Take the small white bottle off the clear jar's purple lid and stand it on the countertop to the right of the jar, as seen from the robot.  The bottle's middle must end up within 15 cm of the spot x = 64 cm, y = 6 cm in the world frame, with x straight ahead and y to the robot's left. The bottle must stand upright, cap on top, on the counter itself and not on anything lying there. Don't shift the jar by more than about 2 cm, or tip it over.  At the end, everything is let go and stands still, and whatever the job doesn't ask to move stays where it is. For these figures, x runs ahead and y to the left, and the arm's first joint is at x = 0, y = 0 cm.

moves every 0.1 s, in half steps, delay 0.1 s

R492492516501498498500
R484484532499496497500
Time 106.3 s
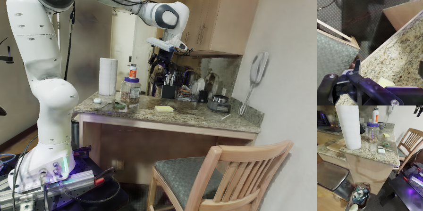C517 R500533463480598508423479560087e412468395

R468470563500492496500
R457456586498492493500
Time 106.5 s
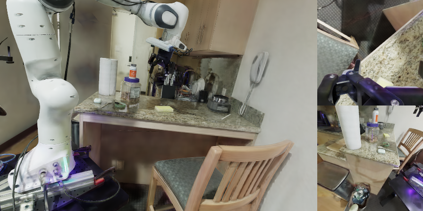C517 R499532466480598508421479558087e412468395

R444446614499490491500
R436440630497488490500
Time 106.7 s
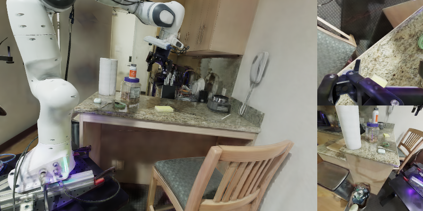C517 R495529474482598507419481556087e411467396

R433442637497486490500
R436448642495486492500
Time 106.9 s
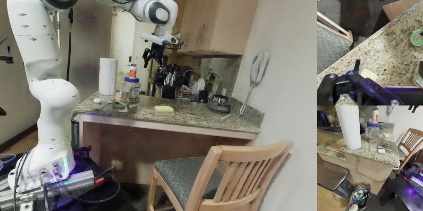C517 R488525484485599507416484552087e411467398

R438456643495486492500
R440462642492486493500
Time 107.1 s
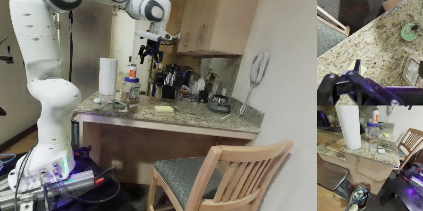C517 R482522495488599507414486549087e412468401

R442468643492486493500
R442470643490486492500
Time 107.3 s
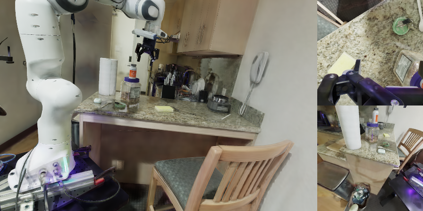C517 R476520506490599506411488545087e413468406

R444474643491486490500
R445476646489486489500
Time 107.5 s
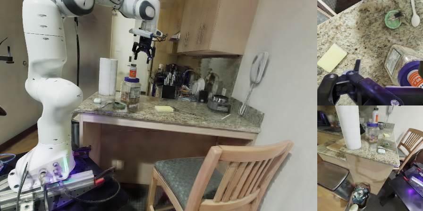C517 R471518517491599506409490541087e415469412

R444482648490486488500
R446488650490488488500
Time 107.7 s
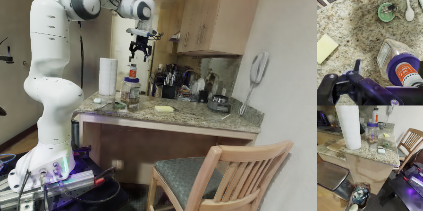C517 R465517527494600504407493537087e417471419

R453494636492488488500
R460498624493490491500
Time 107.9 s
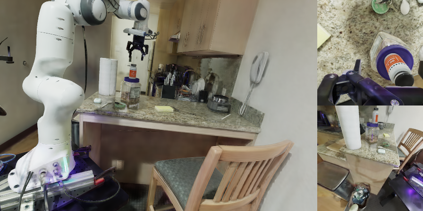C517 R459517538497600503406496533087e419474427

R475498595492494493500
R485496573494496493500
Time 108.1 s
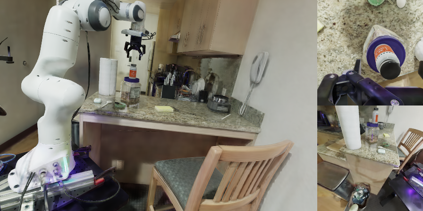C517 R456518546498600502405497531087e420478434

R498494544495500496500
R506490524
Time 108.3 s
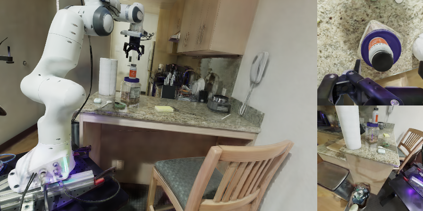C517 R454518551499600501404498529087e421480439

R510488508
R508488501
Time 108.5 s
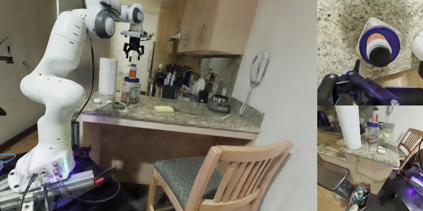C517 R455518552499600501404498530087e422482441

R507490498
R507492498
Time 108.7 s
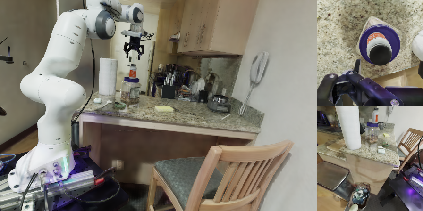C517 R455518552499600501405498530087e422482442

R506494500
R503496503
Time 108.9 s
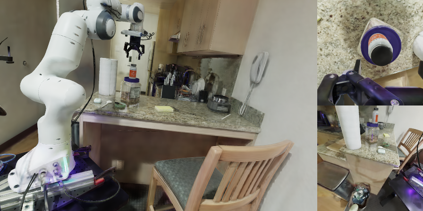C517 R455517551499600500405499530087e422483442

hold
hold
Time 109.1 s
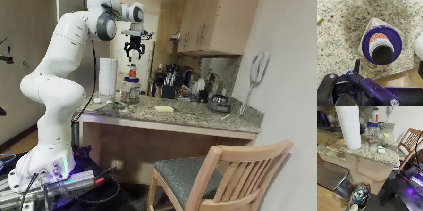C517 R456517552500600500405500531087e422484443

hold
hold
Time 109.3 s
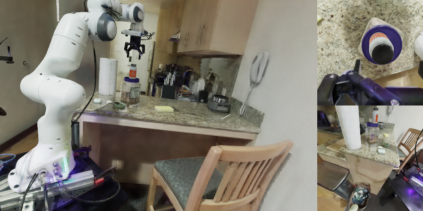C517 R456517552500600500405500531087e423484444

hold
hold
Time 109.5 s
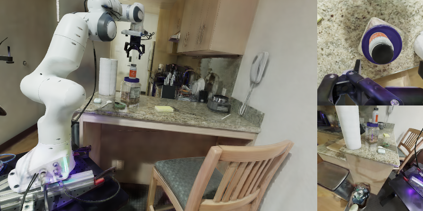C517 R456517552500600500405500531087e423484444

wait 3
R504522495
R508542495
R511570493
R513588494
